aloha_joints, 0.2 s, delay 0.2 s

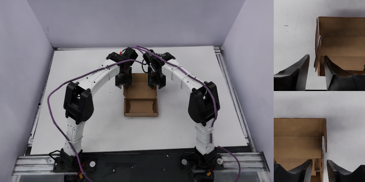R joints 31 115 104 -63 11 31, 370 -102 123, 32 -3 -95, -4 -100 2, 28. L joints -34 123 113 -66 -11 -32, 381 69 113, 30 2 -95, -1 -100 -2, 28. Camera -176 -4 969, 52 0 -85, -2 -100 -1
[-0.591, 2.147, 1.967, -1.144, -0.187, -0.556, 0.32, 0.541, 2.015, 1.809, -1.101, 0.201, 0.548, 0.32]

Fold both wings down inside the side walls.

[-0.596, 2.153, 1.977, -1.155, -0.179, -0.564, 0.31, 0.526, 2.042, 1.806, -1.102, 0.182, 0.531, 0.31]
